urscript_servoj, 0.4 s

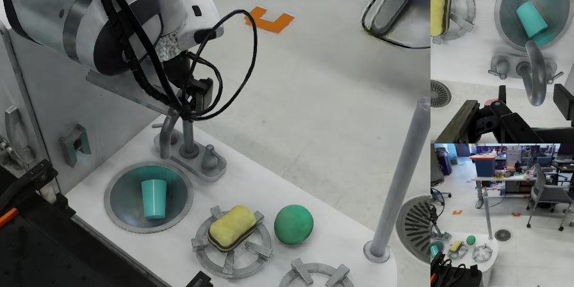R joints 19 50 -3 -113 11 173 -5, 603 157 198, 17 4 -98, -21 98 0, 56. Camera 135 -335 878, 50 44 -75, 66 -75 0
servoj([0.3377, 0.8669, -0.0609, -1.9662, 0.1836, 3.0177, -0.0893])
rq_move(93)

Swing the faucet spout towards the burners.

servoj([0.3828, 1.0148, -0.0775, -1.7865, 0.1800, 2.9771, -0.0458])
rq_move(92)
